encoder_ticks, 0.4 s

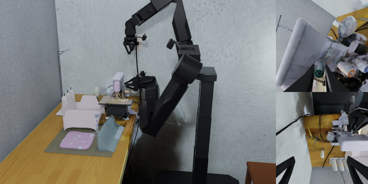R joints 17 172 2 -108 7 1 -54, 366 -241 366, 0 1 -100, 1 100 1, 99. L joints 29 -2 -69 116 -40 -6 -80, 367 -92 183, 96 -19 -19, -25 -42 -87, 19. Camera 40 1715 805, 13 -93 -34, -99 -14 0
2247,4010,2065,818,2127,2060,1431,99,2373,2021,1265,3363,1587,1985,1134,19

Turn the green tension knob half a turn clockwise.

2247,4010,2065,818,2127,2060,1431,99,2462,2019,1293,3398,1748,1645,1056,13
